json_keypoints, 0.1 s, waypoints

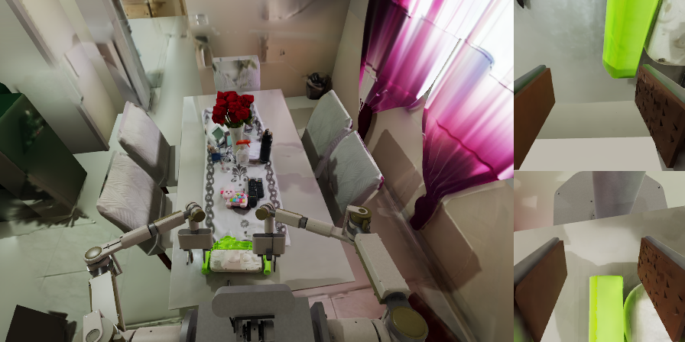R 333 -72 98, -62 2 -78, 5 100 -1, 46. L 383 260 108, -42 2 -91, -1 -100 -2, 53. Camera -73 -2 1302, 64 -2 -77, -4 -100 0
{"right": {"points": [407.4, -74.8, 191.4, 331.2, -104.8, 97.8, 334.3, -39.2, 97.3]}, "left": {"points": [433.5, 257.7, 216.9, 383.0, 223.8, 107.3, 383.8, 296.3, 108.5]}}

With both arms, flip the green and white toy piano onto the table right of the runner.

{"right": {"points": [406.6, -73.2, 192.0, 330.8, -103.7, 98.0, 333.7, -37.3, 97.6]}, "left": {"points": [432.8, 252.3, 211.9, 376.3, 219.0, 105.1, 377.8, 291.1, 106.2]}}
